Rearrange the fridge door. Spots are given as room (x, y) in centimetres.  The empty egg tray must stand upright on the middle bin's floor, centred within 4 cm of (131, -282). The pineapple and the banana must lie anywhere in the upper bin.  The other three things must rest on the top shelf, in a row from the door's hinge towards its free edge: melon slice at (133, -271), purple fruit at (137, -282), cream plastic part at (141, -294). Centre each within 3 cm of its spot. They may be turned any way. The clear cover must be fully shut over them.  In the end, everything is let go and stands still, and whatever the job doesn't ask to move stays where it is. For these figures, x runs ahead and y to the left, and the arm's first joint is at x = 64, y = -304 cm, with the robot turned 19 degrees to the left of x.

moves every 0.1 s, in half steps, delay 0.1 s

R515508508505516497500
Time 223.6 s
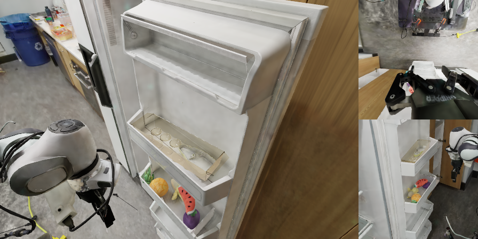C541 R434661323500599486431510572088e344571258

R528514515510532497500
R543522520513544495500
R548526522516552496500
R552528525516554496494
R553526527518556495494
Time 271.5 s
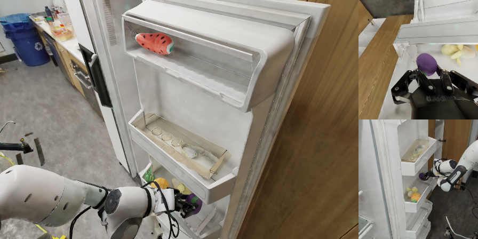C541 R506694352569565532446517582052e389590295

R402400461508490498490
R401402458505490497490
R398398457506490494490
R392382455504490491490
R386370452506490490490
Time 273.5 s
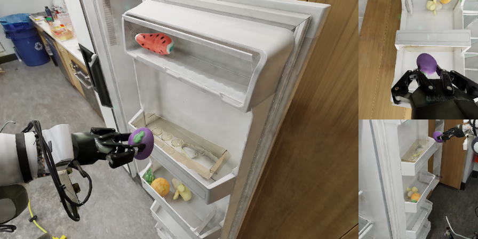C541 R470594344572544553438507578052e333574244

R517356554510486502490
R529358559509486500490
R538368564506486499490
R544374565504486500490
R545390564503488501490
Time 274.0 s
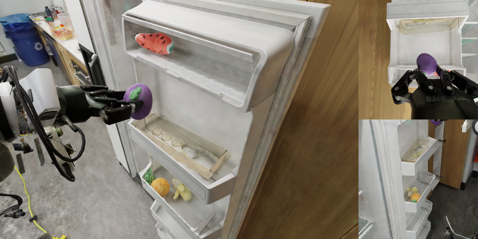C541 R473566351570538561434501575052e339572246

R543400561500490500490
R531434547496490500490
R519464535496492500490
R509486525495492503490
R501496520495492503490
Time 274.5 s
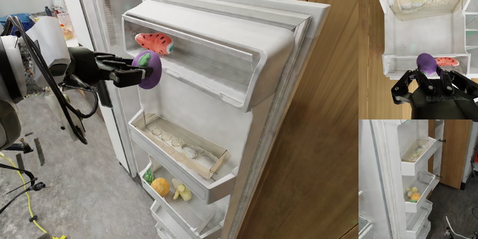C541 R479551357569536563433500574052e347571252

R497500515495492503490
R496500514496492502490
R497500511496494502490
R499500507
hold
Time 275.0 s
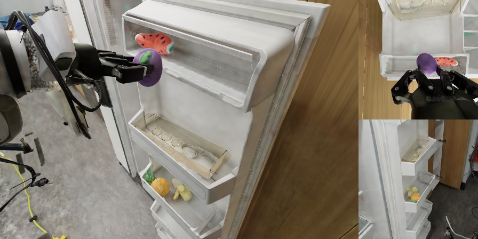C541 R479551359567537564431500572052e349571254

hold
hold
hold
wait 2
R516496514
R534492530
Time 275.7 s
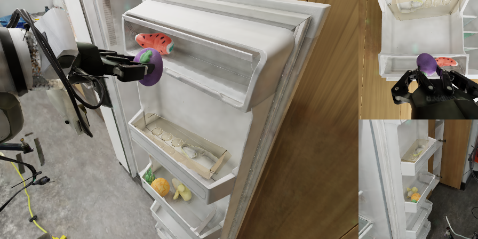C541 R479551360566538565430501572052e350571255

R551490545
R563488555
R568490559
R568490559
R550490544
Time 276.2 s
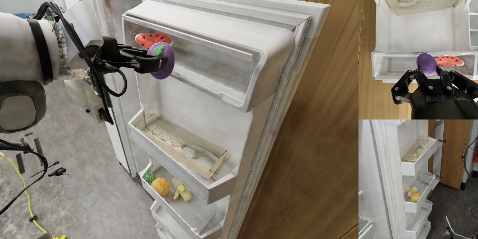C541 R487550367566538565430500571052e356571262

R545490537
R539490531
R530492523
R529496521
R528500519
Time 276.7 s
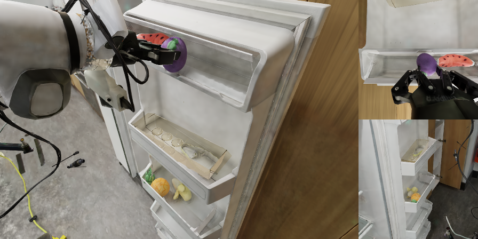C541 R494550374566538565430500571052e363572270

R524500515
R523500513
R522498511
R521498509
R521502509
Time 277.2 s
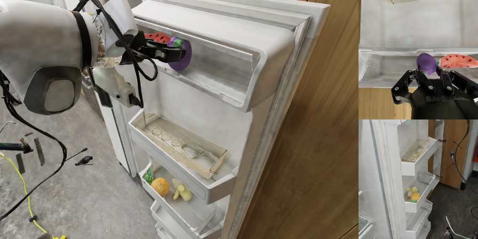C541 R497551377566538565430500571052e366573274

R520504508
R518506504
R515504503
R513502500
R512500498
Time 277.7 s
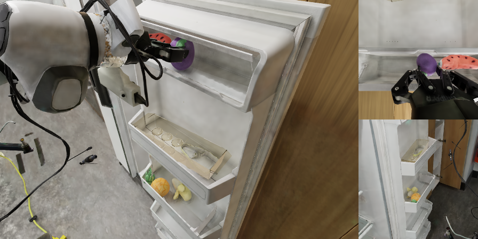C541 R498552379566538565430501571052e368574276

R512500496502502499527
R509500495502502499527
R509500495502502499527
R509500495502502499521
R509500495501502497512
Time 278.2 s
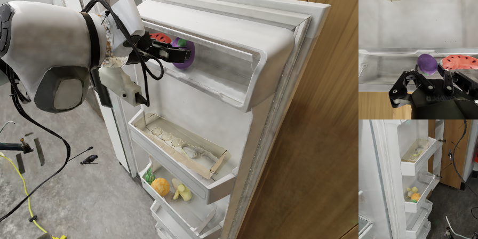C541 R499552379566538565430500571071e368574276

R507498496
R505498497
R504498498
hold
hold
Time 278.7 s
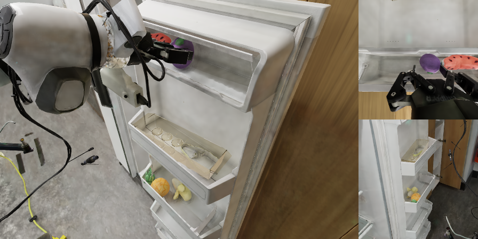C541 R500552379566538565430501571079e368574276

hold
hold
hold
hold
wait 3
R491500496
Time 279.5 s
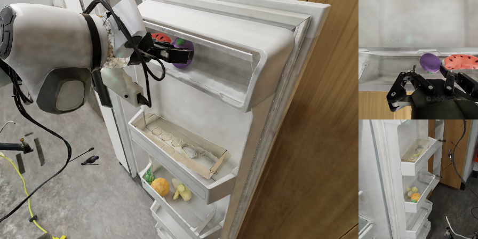C541 R500552379567537565430501572079e368574276

R485500492
R473496483
R462496470
R449496455
R438498442
R430516435495500507500
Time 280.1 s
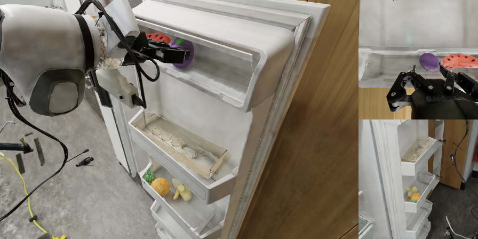C541 R497551377567536565430502571079e366573273

R422532430493500513500
R434564444487500518500
R446592458481502524500
R463586472482504521500
R475590482480504522491
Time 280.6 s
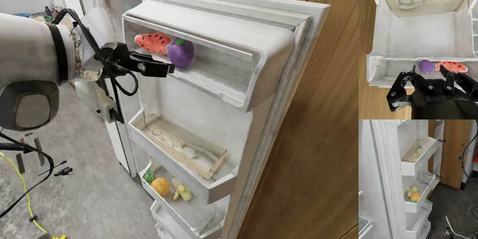C541 R488557369565543563429504570079e358571264

R481594485480506522491
R483582484482506521493
R489586488482506521490
R494590489482506521489
R500584491483506520490
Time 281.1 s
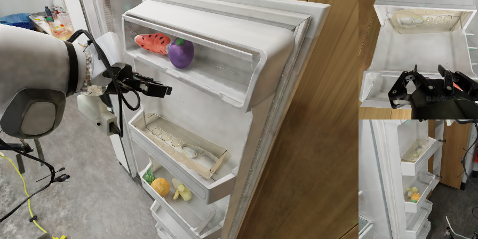C541 R486573368560556557429505570065e357571264

R507588496483506520486
R512592501483506520489
R514592501483504520489
R518594504484504517490
R520594503484502517494
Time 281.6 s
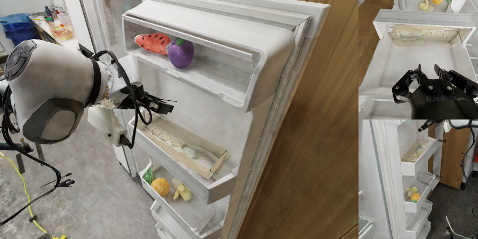C541 R487589369554567551428505570047e360571267

R520592503484502517500
R522592504486500516500
R523590506486498516500
R522580507490498515500
R522570507492496515500
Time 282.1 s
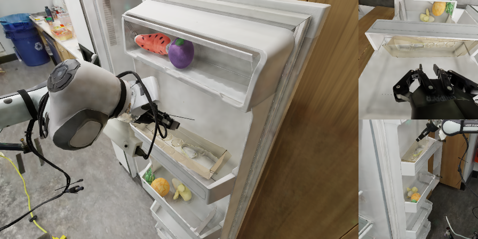C541 R491608371549575544428506569041e365573272

R520556508494496514500
R517544507495496512500
R514532506494496510500
R513524507496498509500
R510518506496498509500
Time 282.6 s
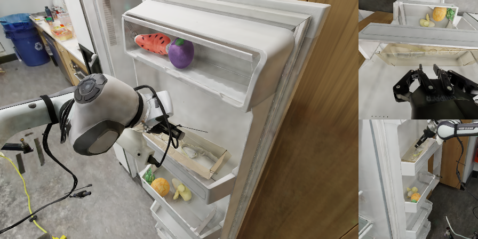C541 R495619372544579542426505568041e369574276

R510514506498498508500
R509512504498498508500
R509512504498498508500
R509512504498498508500
R507510505498498508500
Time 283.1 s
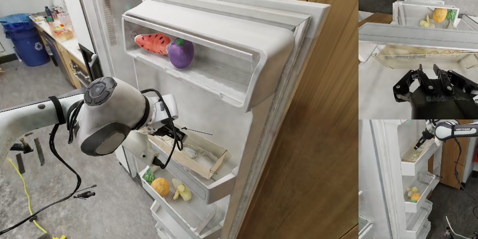C541 R496623373542581542426504567041e371575279

R505506504499498507500
R504500503499498507500
R501496502498498505500
R500494500
R498494501
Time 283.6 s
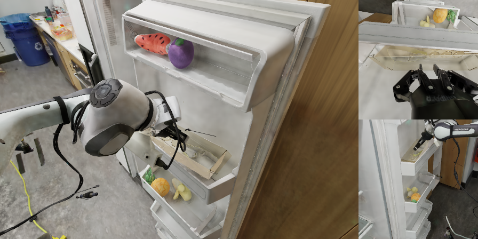C541 R497625373541581542425504566041e373576280

R498496501
R500496500
hold
hold
hold
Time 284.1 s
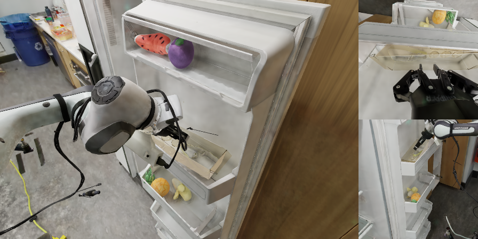C541 R497624373539582541425503566041e373576280

hold
hold
hold
hold
hold
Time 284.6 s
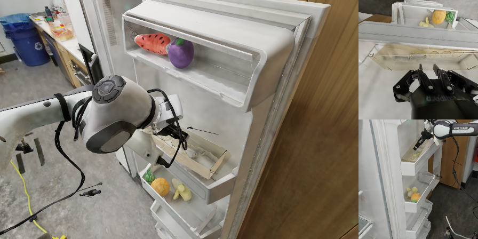C541 R497624374539582541425503566041e374577281

R506520499491500509500
R512540501483500518500
R515538503484500517500
R523540506483500516500
R523540506483502516500
R522534502484502513500
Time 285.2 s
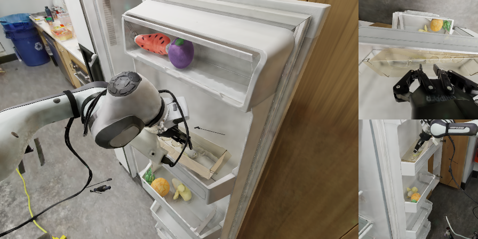C541 R497630374530589534423501564041e378579285

R521528500486502512500
R520524499487504509500
R518520495489504508500
R516514496491504505500
R515512494494506501500
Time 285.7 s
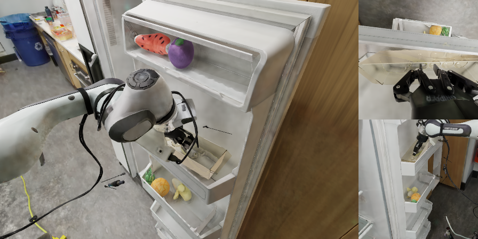C541 R497636375522594528422499563041e383584290

R514514493496506500500
R512512489497506499500
R512510489497506499500
R512510489497506499500
R511508490499506498500
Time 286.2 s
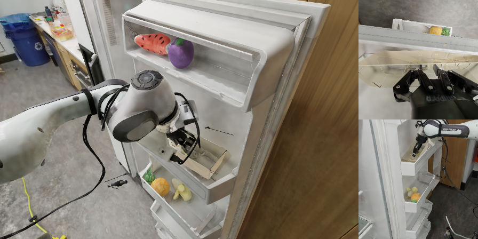C541 R498638375521594527422499563041e385585291

R511506490499506498500
R511504490499506498460
R511502490499506498460
R509502491499506498461
R509502491499506498471
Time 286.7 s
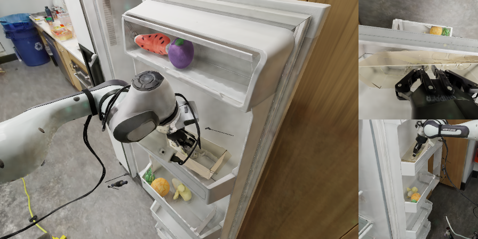C541 R498638375521594526422499563025e385585291

R508502494499506498480
R506502494499504498489
R504502498499502498490
R504502498499502498490
R504502498
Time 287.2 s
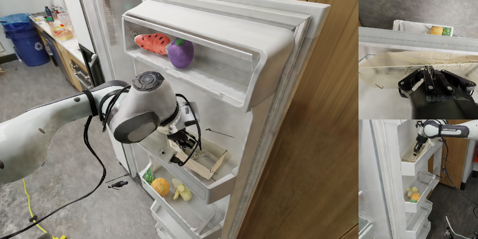C541 R499638374521594526424500564010e385585291

hold
hold
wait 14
R498492501501500497490
R496482502504500495490
R496472502506500494490
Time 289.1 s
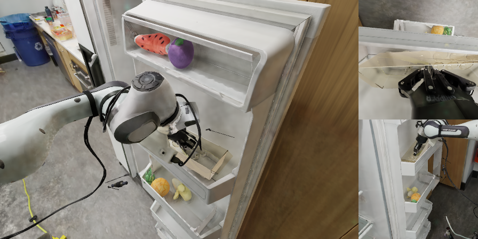C541 R500638374523594526424501565010e385585291

R494462501507500492490
R491452500507498492490
R487446500509498491490
R485442501509498491490
R485442501509498491490
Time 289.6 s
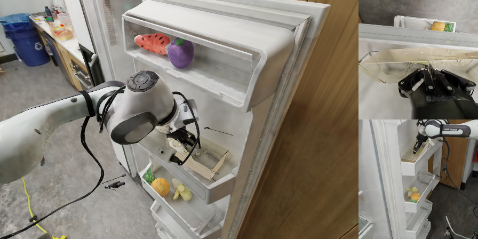C541 R501635374527592529424501565010e383584289

R485444501509498491490
R485446501510498493490
R485450501509498491490
R484454499509498491490
R481458499509496491490
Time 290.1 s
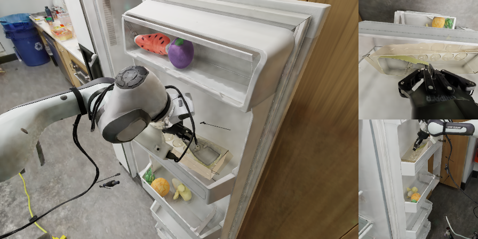C541 R500628375532589533425502566010e380581287

R478460498509496491490
R477456494509496491490
R476454493508496489490
R473444487510494488490
R471438484509494486490
